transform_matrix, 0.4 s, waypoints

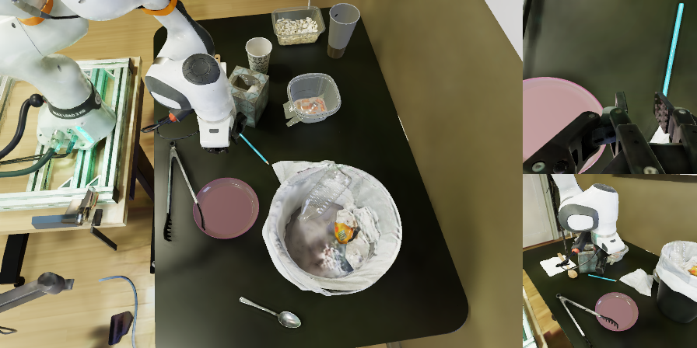R 407 -126 132, 7 12 -99, 77 63 13, 33. Camera 464 -661 994, 2 45 -89, 100 -6 0
matrix: -0.637 0.767 0.074 0.407 0.769 0.627 0.122 -0.126 0.047 0.134 -0.990 0.132; gripper: 0.033

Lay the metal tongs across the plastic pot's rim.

matrix: -0.363 0.932 -0.002 0.276 0.932 0.363 0.003 -0.194 0.003 -0.001 -1.000 0.107; gripper: 0.032
